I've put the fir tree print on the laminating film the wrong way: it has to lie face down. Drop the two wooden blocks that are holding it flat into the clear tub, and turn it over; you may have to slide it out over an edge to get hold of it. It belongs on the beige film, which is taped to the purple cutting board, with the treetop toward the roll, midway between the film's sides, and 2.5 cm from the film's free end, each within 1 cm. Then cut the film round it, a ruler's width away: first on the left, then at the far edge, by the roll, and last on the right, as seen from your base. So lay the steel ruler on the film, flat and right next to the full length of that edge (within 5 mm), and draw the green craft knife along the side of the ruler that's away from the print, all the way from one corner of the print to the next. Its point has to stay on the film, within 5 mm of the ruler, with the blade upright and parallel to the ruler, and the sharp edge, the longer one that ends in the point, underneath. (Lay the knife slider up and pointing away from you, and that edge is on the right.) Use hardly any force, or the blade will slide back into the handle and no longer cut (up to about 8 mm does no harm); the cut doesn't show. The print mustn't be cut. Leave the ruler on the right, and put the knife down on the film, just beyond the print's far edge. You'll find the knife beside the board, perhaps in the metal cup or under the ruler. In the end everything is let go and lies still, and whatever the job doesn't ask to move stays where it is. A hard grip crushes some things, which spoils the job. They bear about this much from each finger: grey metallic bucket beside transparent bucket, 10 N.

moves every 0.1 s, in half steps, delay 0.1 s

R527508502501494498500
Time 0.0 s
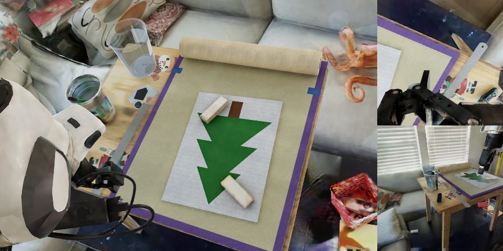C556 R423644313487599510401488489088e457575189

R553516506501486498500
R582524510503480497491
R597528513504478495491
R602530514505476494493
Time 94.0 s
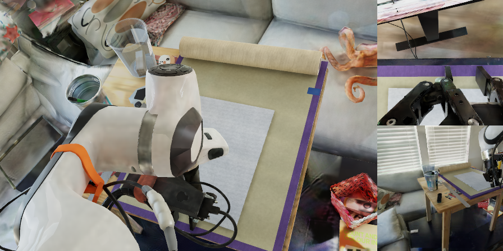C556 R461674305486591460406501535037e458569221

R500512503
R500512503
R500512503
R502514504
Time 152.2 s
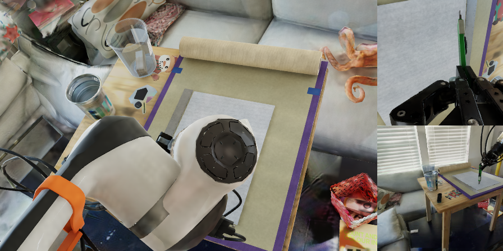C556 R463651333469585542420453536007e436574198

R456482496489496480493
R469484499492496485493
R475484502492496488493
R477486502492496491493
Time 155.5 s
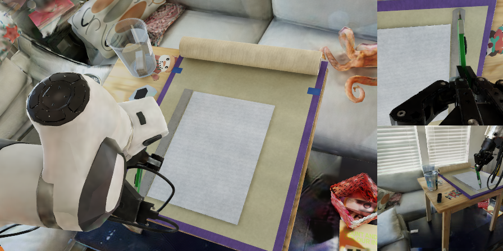C556 R443648329492597524408483536007e444574194

R442518508488498477493e580480554
R450518512493500478493e565484556
R458514514496500480493e548488552
R468510512499500486493e530492539
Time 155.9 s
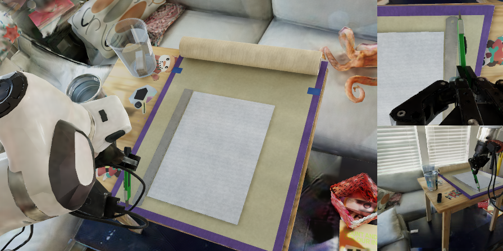C556 R434651330506598520407499536007e456571200

R481506507498500493493e516494524
R490502502
R496500499
R497498497
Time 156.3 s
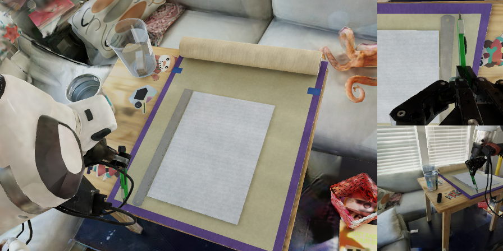C556 R433651331509598520407502536007e459571204

R495498496
R493500496
R494500498
hold
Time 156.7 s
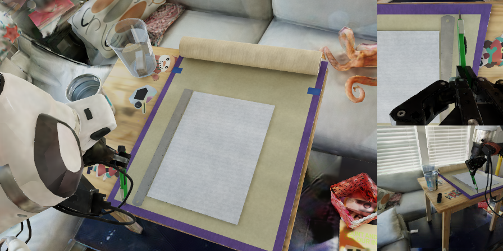C556 R432651331509598519407502536007e459571204

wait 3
R502504504497500500493
R502508507493500499493
R502512513490498499493
R501514517490498499493
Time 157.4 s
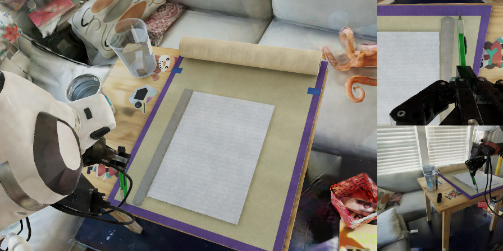C556 R432652331510598517407503536007e459570206

R500516518490496499493
R501512514492496501493
R499506510494496500493
R499502504496496502493
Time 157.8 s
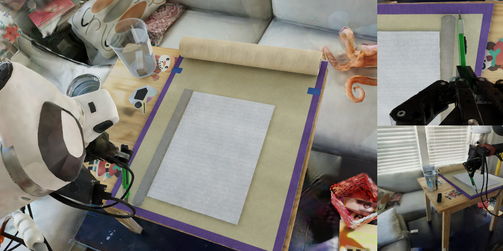C556 R433654333511599513407505537007e458570210

hold
hold
R500500503499494502493
R502504510496496502493
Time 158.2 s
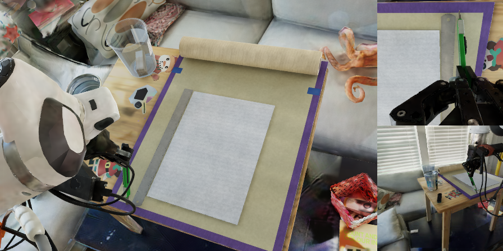C556 R433654334511599512407506536007e458569211

R502506513495498503493
R504508517495498503493
R501508514
R498506509
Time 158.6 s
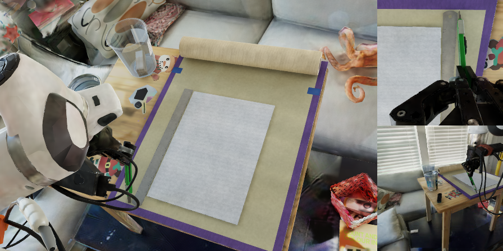C556 R434655335511599511406506535007e457569213

R495504503
R494502500
R496504505
R498508509496500505493
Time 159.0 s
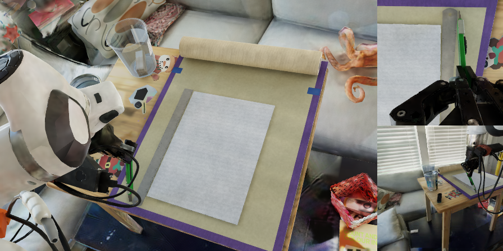C556 R434655336510599510406506534007e457569215

R502510513495500503493
R504512517495500503493
R502510515
R502508513
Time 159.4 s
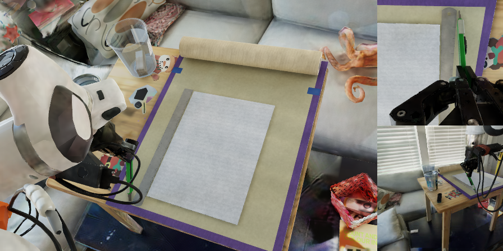C556 R434655337509599508406506534007e457569217

R502508507
R502506504
R503508508499502502493
R505510512497502503493
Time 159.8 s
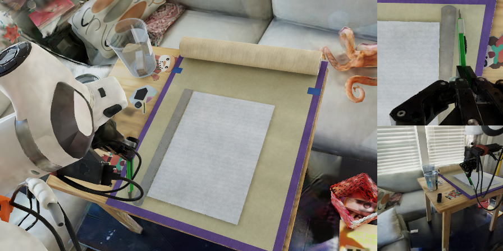C556 R434656338509599507406506534007e457569218

R507514517
R507514519496500502493
R505512515
R504510511
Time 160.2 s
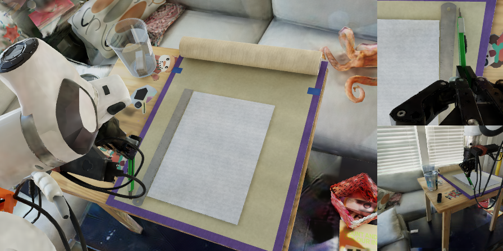C556 R435657340508599506406506534007e456569220

R502506507
R502504504
R503504508
R507504514
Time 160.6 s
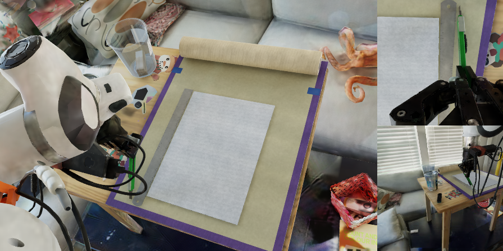C556 R435657340508600505406506534007e456569222

R508504518
R510504522499500502493
R509504523
R509504523
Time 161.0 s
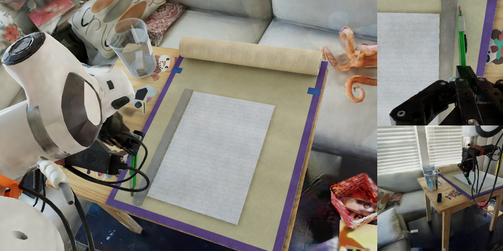C556 R436657342508600505406506534007e456569223

R507504522
R507504522
R507504522499502502493
R509504521
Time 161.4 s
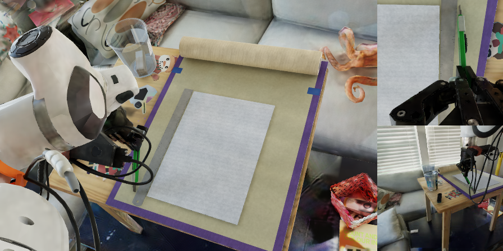C556 R437658345508600505406506534007e455569227

R509504521
R507504522
R507504522497500500493
R507504522
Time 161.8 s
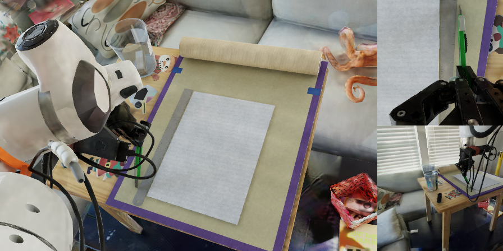C556 R438658348507600504406506535007e455570229

R507506522
R506504518
R504504511
R502502507
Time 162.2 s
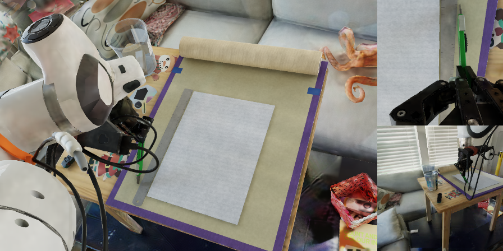C556 R439659350508600503406506534007e455570232

R502502504
hold
R503502508
R505502512
R507502517
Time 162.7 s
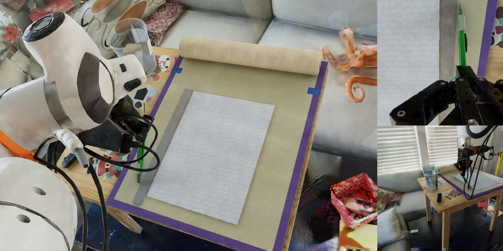C556 R439659351507600503406506534007e455570233

R507502519
R507502522
R507502522
R507502522499500502493
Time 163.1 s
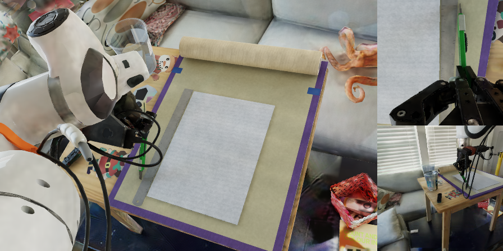C556 R440659353507600503406506534007e454570235

R507502522
R507502522
R506502521
R506502521
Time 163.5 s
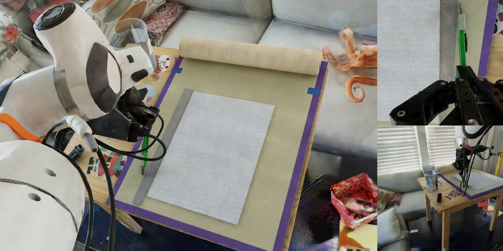C556 R442659357507600503406506534007e454571238

R506500521
R506500521
R509502521
R506502518
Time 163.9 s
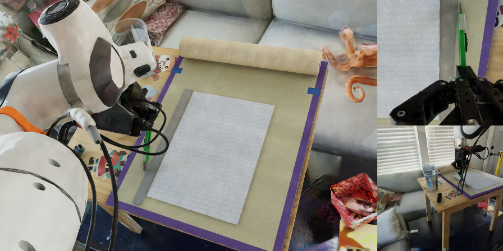C556 R443659359507600503406506534007e454572240

R504500511
R502500507
R499500504
hold
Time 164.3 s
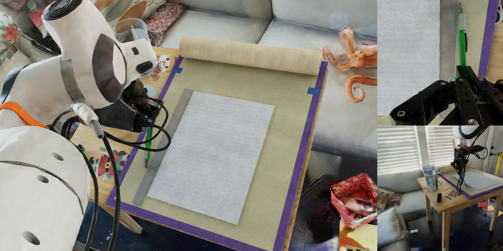C556 R443659361507600502406506534007e454572242

R502500507
R505500512
R507500517
R507500519
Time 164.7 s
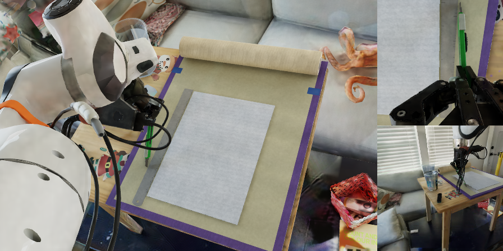C556 R444659362507600503406506534007e454572242

R507500519
R506502521500500503493
R506502521
R507502522
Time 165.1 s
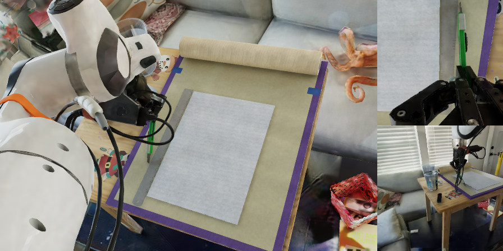C556 R445659364506600503406505534007e454573245

R507500522
R507500522
R506500521
R506500521
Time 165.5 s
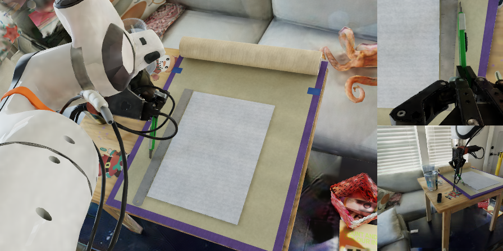C556 R446660367506600503406504534007e453574247

R507500519
R507500519
R505500515
R504500511
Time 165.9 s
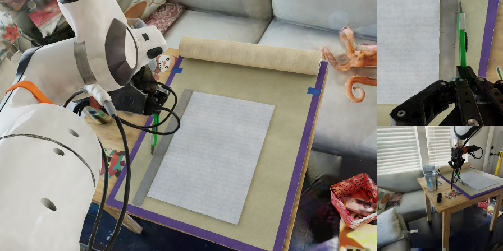C556 R447660370506600503406504534007e453575250

R502500507
hold
hold
R502500507
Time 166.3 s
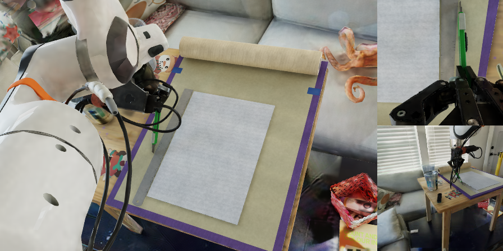C556 R447660371506600503406504534007e453575251

R504500511
R505500515
R507500519503500500493
R507500519
R507500522
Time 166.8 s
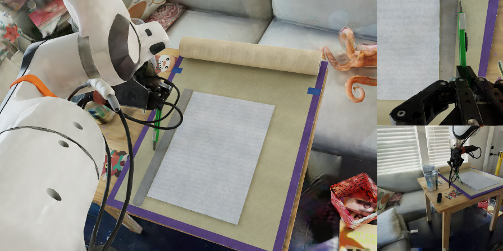C556 R448660373506600503406504534007e453576252

R507500522
R506500524
R506500524
R506500524
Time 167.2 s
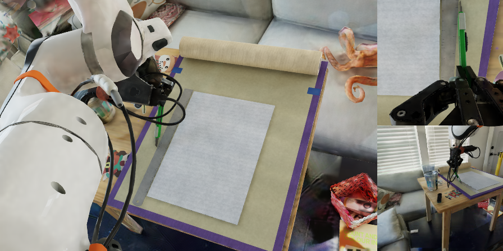C556 R449660375506600504406504534007e453577254

R507500522
R507500522
R507500522
R506500521
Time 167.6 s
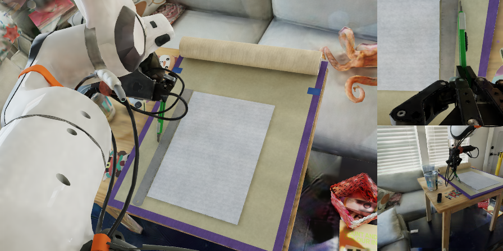C556 R450660378506600504406504534007e453578257

R505500515
R502500510
R500500506
hold
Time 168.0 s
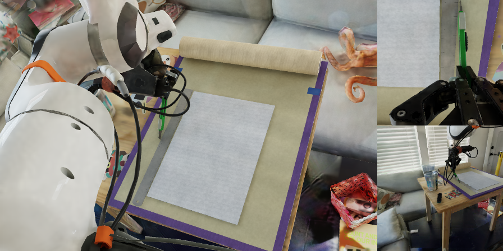C556 R451660380506600504406504534007e453579258

R502498507502500501493
R505498512
R507498517
R507498519503500500493
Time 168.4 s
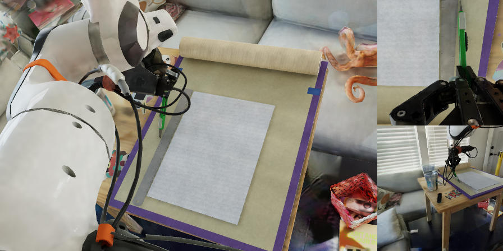C556 R452660381505600504406504534007e453579259

R506498521
R506498521
R507500522
R507500522
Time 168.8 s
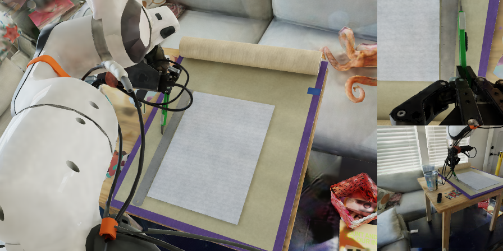C556 R453660384506600505406503534007e453580261

R507500522503500500493
R507500522
R507500522
R507500522
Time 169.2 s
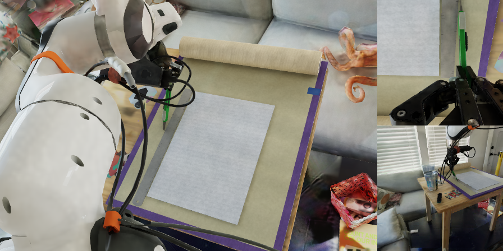C556 R454660386506600506406503534007e453581263

R507500522
R507500519
R504500514
R502500510
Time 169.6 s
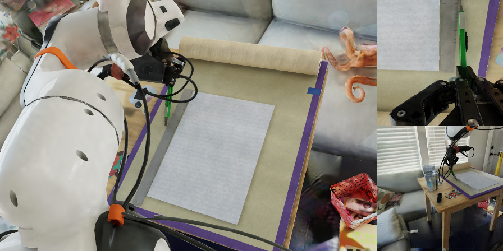C556 R455660389506600506406503534007e453583265

R500500506
hold
R502500507503500500493
R505500512
